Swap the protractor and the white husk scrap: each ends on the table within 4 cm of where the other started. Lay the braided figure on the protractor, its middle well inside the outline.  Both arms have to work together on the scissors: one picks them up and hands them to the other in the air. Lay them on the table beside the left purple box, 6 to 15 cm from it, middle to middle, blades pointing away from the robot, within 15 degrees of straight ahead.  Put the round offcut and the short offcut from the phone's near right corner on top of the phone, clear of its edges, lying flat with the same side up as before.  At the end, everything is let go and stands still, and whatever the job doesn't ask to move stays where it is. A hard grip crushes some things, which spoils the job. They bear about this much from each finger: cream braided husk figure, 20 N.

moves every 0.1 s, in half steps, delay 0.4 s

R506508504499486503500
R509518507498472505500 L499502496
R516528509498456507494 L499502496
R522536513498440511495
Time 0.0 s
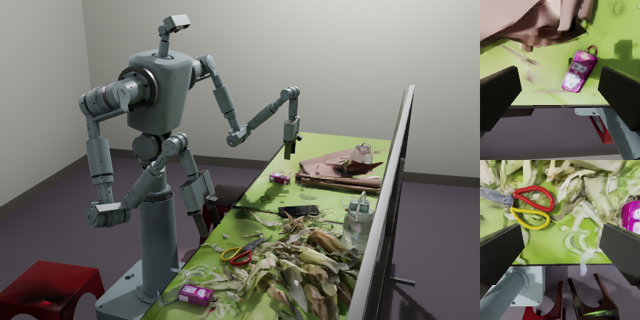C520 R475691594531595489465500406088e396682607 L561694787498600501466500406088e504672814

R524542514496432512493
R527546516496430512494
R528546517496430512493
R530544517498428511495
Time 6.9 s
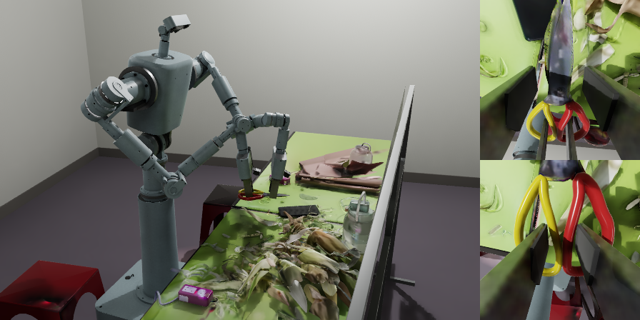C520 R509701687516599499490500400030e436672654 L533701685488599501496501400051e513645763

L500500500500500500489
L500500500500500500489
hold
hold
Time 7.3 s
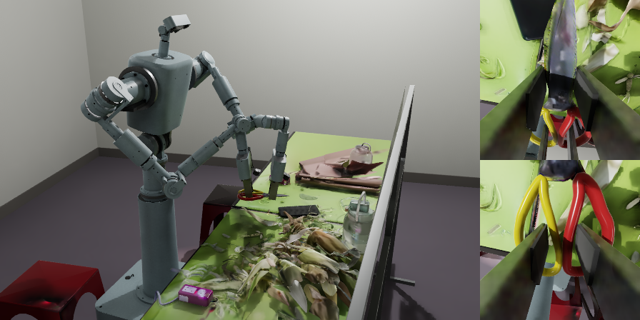C520 R509702687516599499491500400030e435672654 L532703686487599501496501400030e514645764

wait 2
R500500500500500500516
R500500500500500500516
R500500500500500500505
Re514496474 Le521486509
R496480500e524490472 Le524482513
R495462498
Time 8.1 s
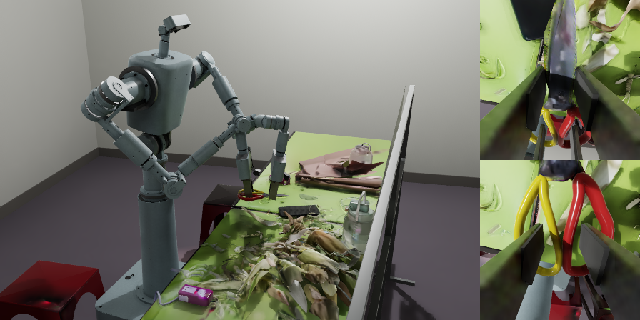C520 R509702687516599499491500400043e436672654 L532703686487599501496501400030e515645764

R487462481499504498500 L505502524
R475466462499510498500 L510506545500502500490
R462500433500518496506e473524439 L519512580500506500490
R454532410500522494506e445540420 L525516608500506500490
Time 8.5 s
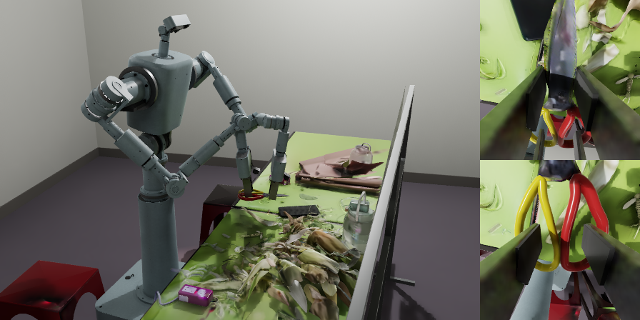C520 R509699687516599498491500400046e437672651 L533703686488599501496501400030e517644766

R450544399498522494506 L529518624500506500490
R450544404498522494505 L529518630500508500490
R450550405498522494505 L529520630501506502490
R450554405499520496500 L529520632503506501490
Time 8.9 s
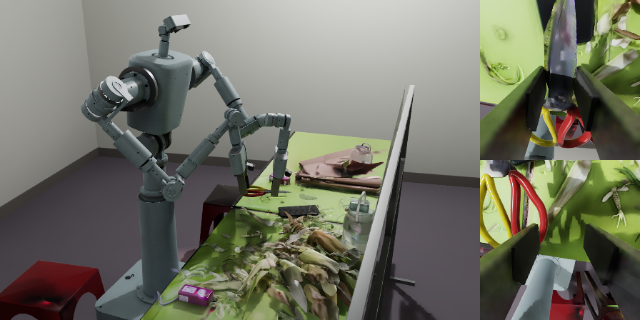C520 R503695677519598497481501402051e435674644 L536704698488599501493500400030e519648777

R456558422499514498500 L525526627500506500490e496522610
R465560440499510498500 L524536623500506500490e487522609
R472546459498506501500 L518554600
R480532475 L510564573
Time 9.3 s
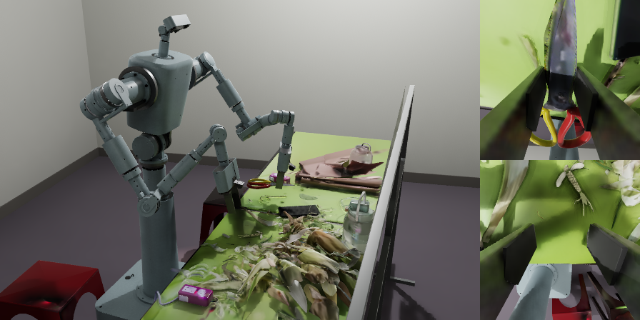C520 R493705656523597492466501406059e418682631 L543707726489599502488500401030e522656800

R493516492 L499554539
R496506500 L495542510
R500500504 L492520496
R500500504 L492504496
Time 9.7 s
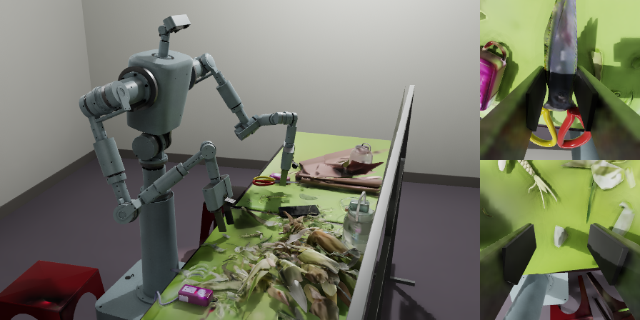C520 R487715643523597489459500409059e403685624 L549716749490599502485501401030e519661820

R500500504 L492500496
R500502504 L492500496
L494500496
L494500496
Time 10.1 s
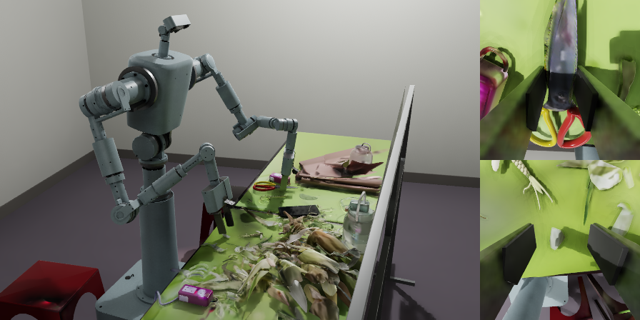C520 R486716642524597489459500409059e401685623 L550723753489599503486501401030e517662824

L495500498
hold
hold
hold
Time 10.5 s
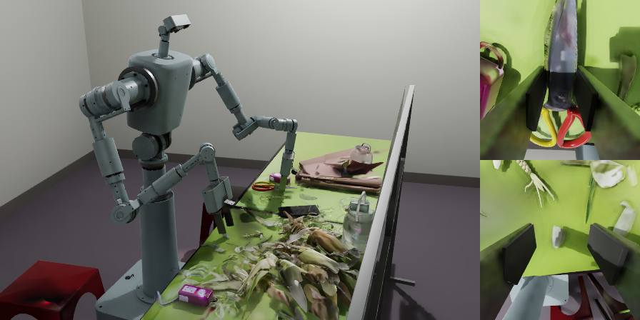C520 R486716643523597490459500409059e401685623 L549723753488599503485501401030e517662824

hold
L500500500500500500517
L500498500500500500517
L500498500500500500506
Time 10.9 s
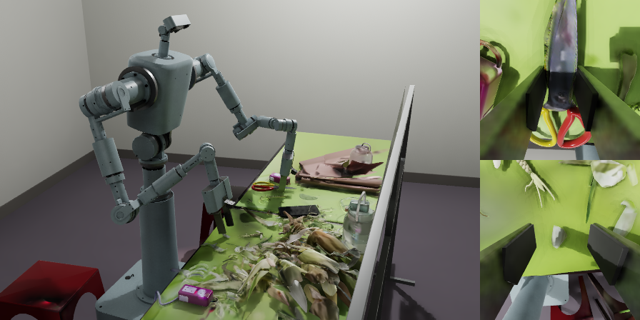C520 R486716643523597490459500409059e401685623 L549724753488599503485501401030e518662825

hold
L504478499
L505454496499502498500
L538448471490516478500
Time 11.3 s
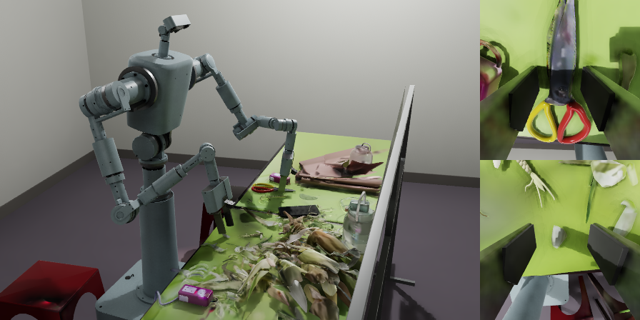C520 R486717643523597490459500409059e401685623 L549723753488599503485501401047e518662825

L571452448482528458500
L574470447481534447517
L569488451479538444517
L566506452482534451512e468524540
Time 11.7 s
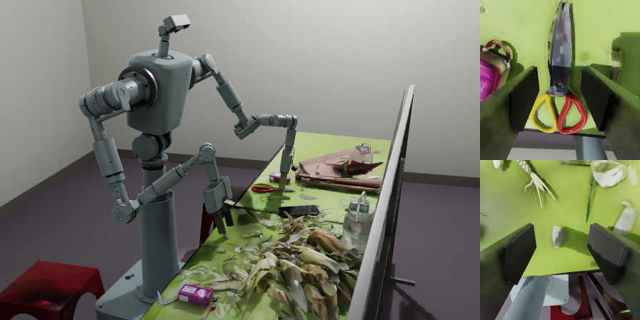C520 R486717643523597490459500409059e401685623 L551717751492600501482500402047e519660825

L567516452484530457508e462530525
L550518462490518474500
L533520479496508489500
L517510487
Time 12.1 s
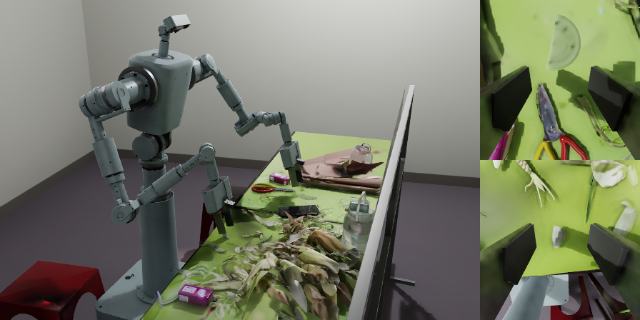C520 R486717643523597490459500409059e401685623 L566711740525596485459496409064e520659830

Le493508492
Le495506491
hold
hold
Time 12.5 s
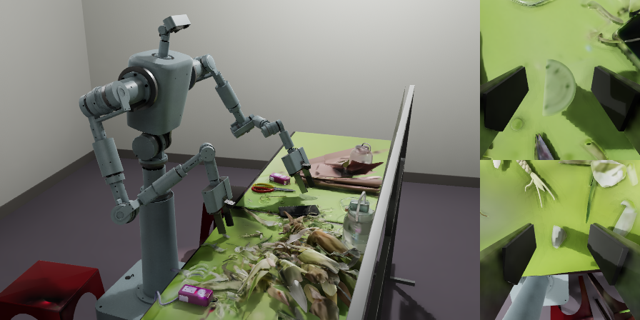C520 R486717643523597490459500409059e401685623 L578715731542586472445499416072e515663833

hold
R501516502501510497478 L500516500502506499494
R503534503501518497478 L499532498502512499494
R499536503500510500491 L500534500503508501500
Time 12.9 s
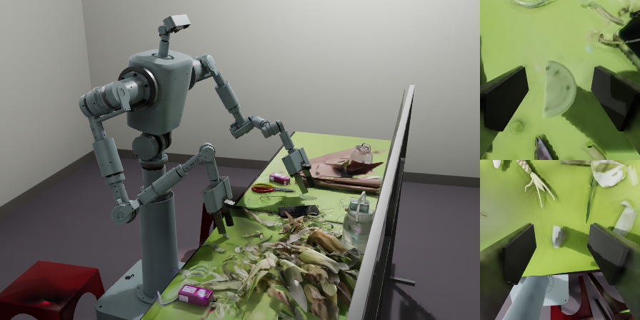C520 R486717643523597490459500409059e401686623 L578715731543586472445500417072e514664833

R499530503 L501530502
R498522501 L501522502e478518493
R500516500 L498516501e478520493
R500508500 L497508499
